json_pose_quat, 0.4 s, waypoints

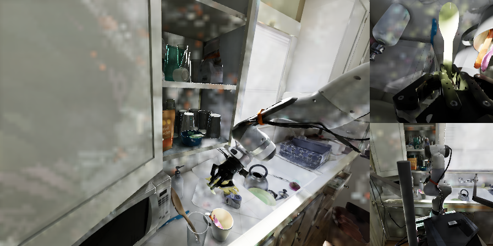R 541 23 378, 37 62 -69, -93 23 -29, 16. Camera 298 494 827, 65 -71 -27, -73 -69 4
{"arm": {"position": [0.541, 0.023, 0.378], "rotation": [0.375, -0.608, 0.689, 0.122], "gripper": 0.016}}

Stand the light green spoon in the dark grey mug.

{"arm": {"position": [0.486, 0.031, 0.419], "rotation": [0.477, -0.375, 0.756, 0.247], "gripper": 0.000}}
